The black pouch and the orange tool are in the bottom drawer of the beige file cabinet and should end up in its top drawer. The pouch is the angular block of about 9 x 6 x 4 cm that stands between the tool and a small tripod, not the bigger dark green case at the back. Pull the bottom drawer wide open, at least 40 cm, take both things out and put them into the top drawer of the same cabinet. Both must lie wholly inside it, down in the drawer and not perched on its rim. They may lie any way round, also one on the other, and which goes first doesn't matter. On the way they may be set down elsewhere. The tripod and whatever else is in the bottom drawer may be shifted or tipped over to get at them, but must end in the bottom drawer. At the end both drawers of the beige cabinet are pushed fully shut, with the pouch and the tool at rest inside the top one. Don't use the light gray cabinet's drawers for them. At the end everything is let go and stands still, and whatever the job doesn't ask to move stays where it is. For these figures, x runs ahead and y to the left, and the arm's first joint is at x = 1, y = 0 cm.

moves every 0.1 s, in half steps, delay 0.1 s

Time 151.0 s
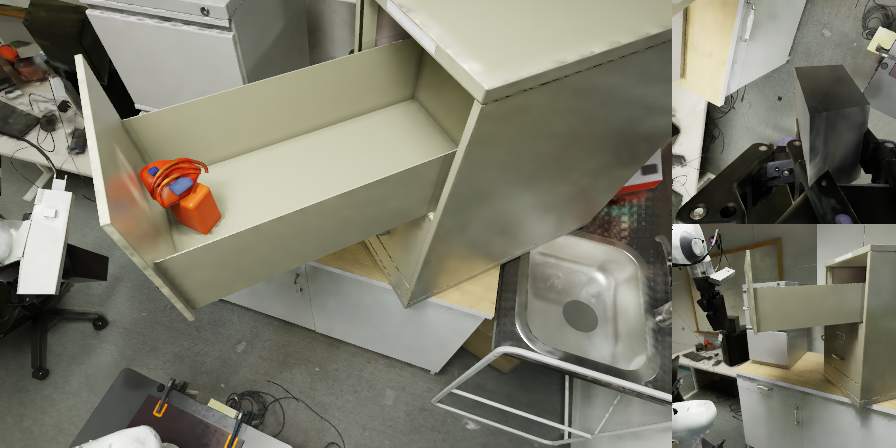C556 R389640325497594535496535406037e400652210

R532466454507510493490
R534464451507510493490
R540464449505512492490
R546460444506512490490
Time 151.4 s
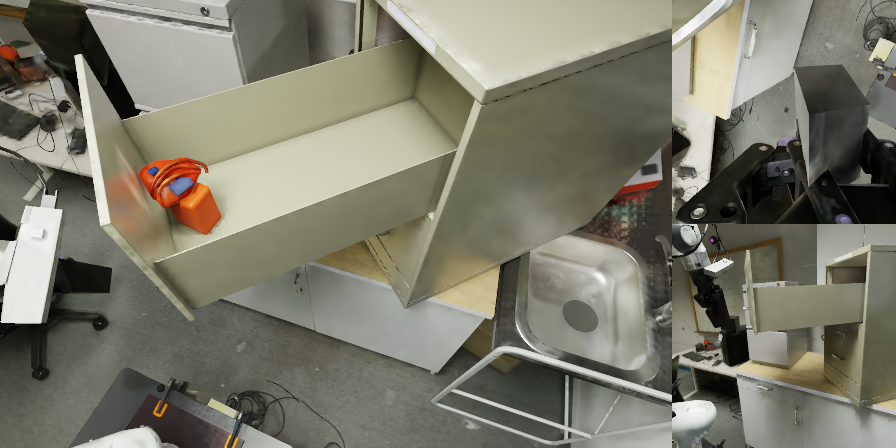C556 R394636317501593538492538408037e400654207

R534466455505510492490
R535464453505510492490
R538462451504510490490
R546458444504512490490
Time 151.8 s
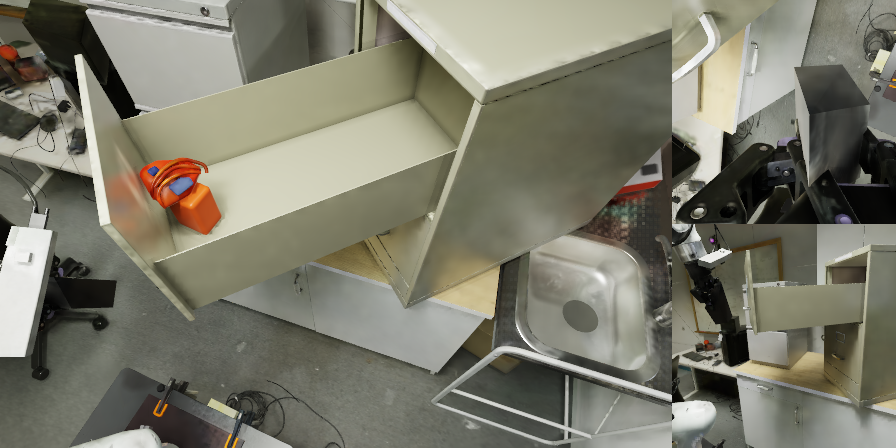C556 R401630307507592540486540410036e398655204

R535464456504508490490
R538462455504508490490
R542458453505510489490
R551454447505512489490
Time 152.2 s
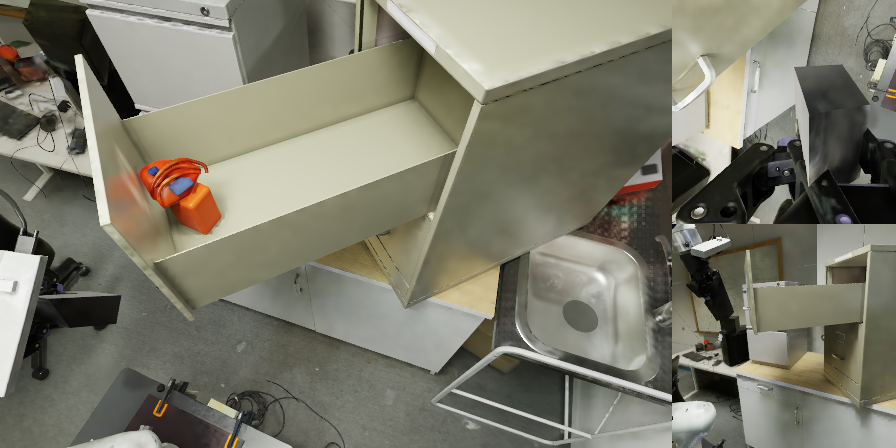C556 R407625300511591541481542411036e397656203

R540462459504508490490
R544458461502508489490
R549456460503508488490
R559450457501510487490
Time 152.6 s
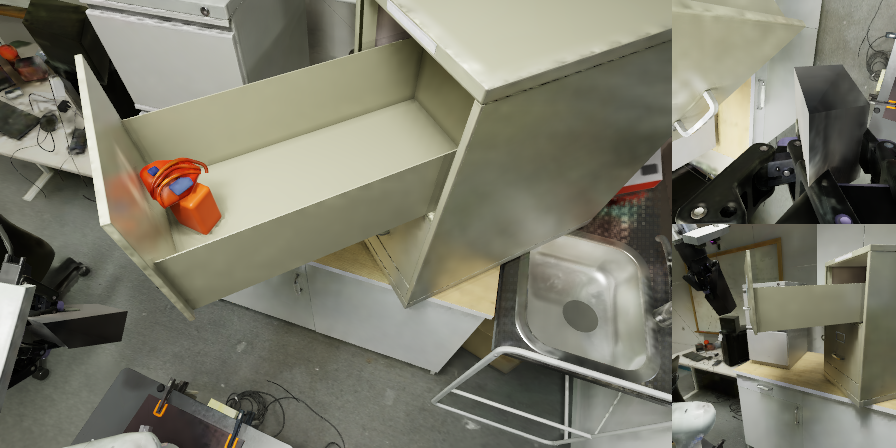C556 R414620292517589542476545414036e395656202

R545458470500508488490e473482513
R567444474501512487490
R591432477501516487490
R618418494501520484490
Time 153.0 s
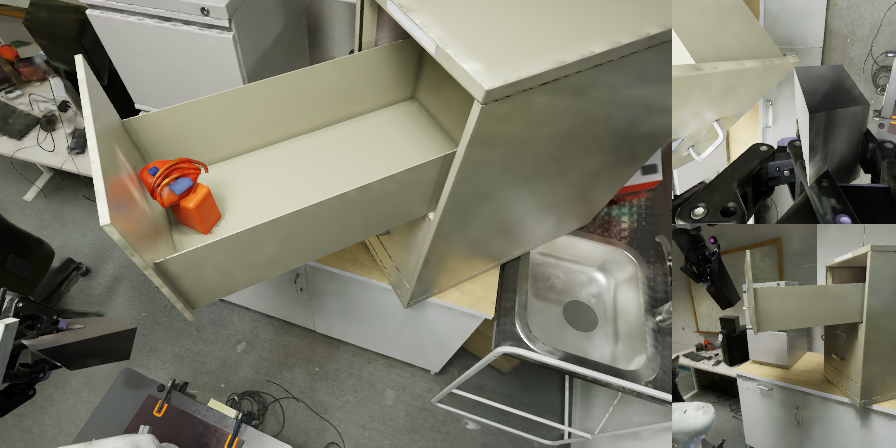C556 R423613285525587543472549418036e393655204

R628412511501520484490
R615418536501516484490
R599426556501512484490
R587430568501510484490
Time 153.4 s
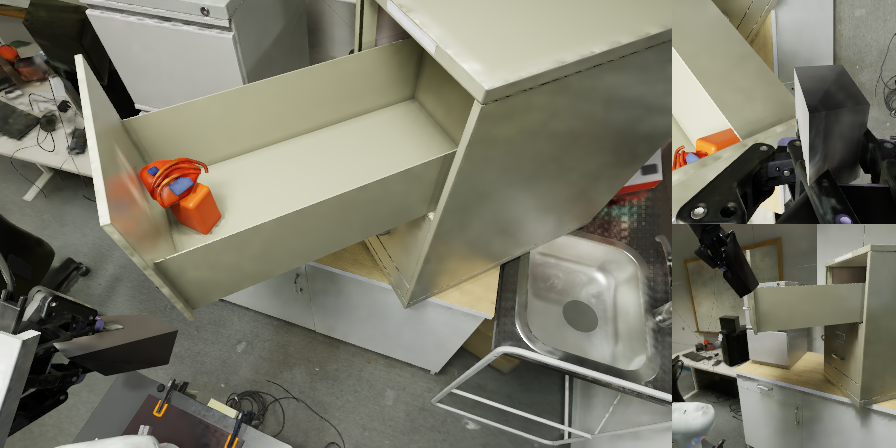C556 R440604285534585541465552422036e393649211

R565444558501506487490
R562448563501504487490
R563448569504502486490
R569446577505502484490
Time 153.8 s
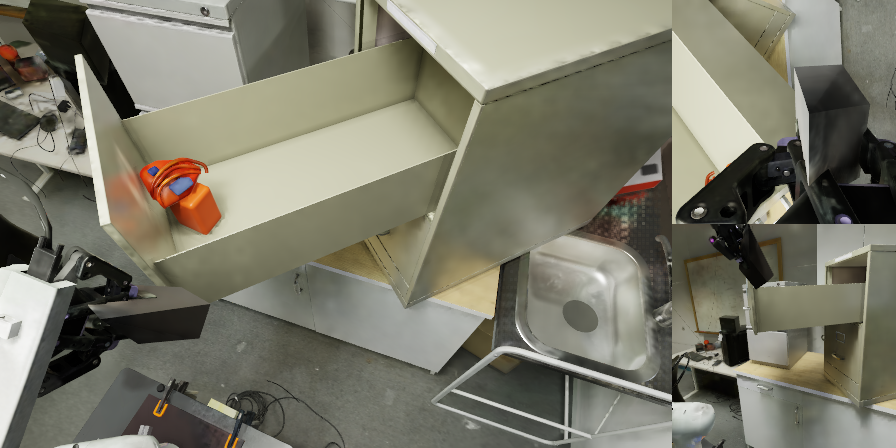C556 R450598293540583540463554425036e393644221

R555454566504500486490
R552456574502500485490
R551456583502500485490
R558456592504500483490
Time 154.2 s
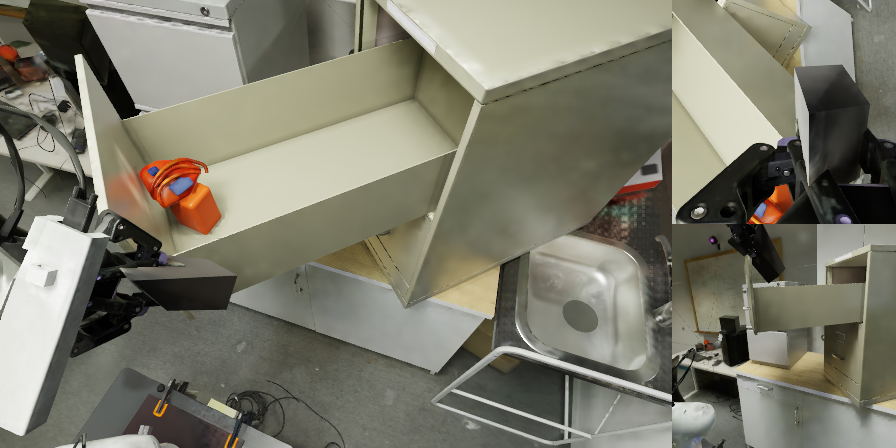C556 R458594301544581540462557427036e394641229

R547462578501498487490
R544466583501498487490
R543466589504498486490
R545466600504498486490
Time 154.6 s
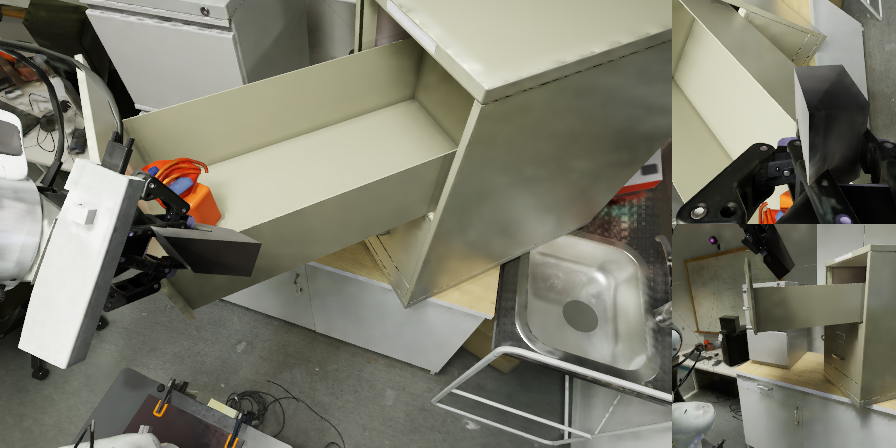C556 R463592310547579539462558428036e395639236

R534472584505496489490
R523478591503496492490
R512484600504494493490
R510486611504494493490
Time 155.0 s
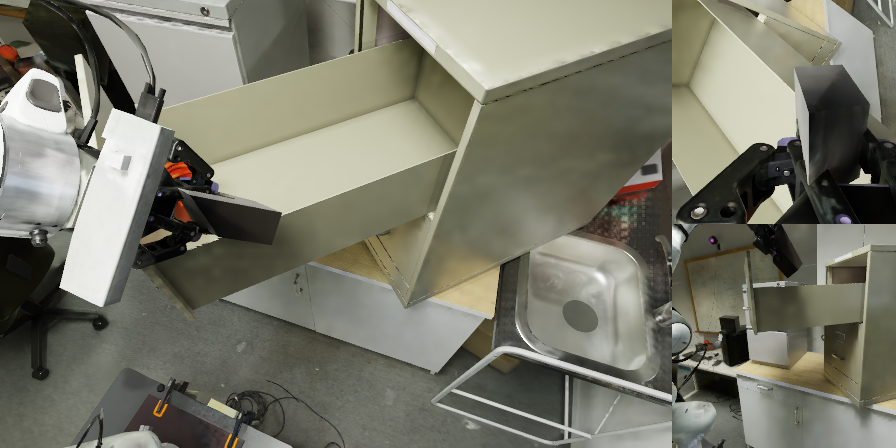C556 R468591320550578538462559429036e395637244

R507488593503494495490
R496500592501496498490
R486510593501498503490
R477518599501498506490
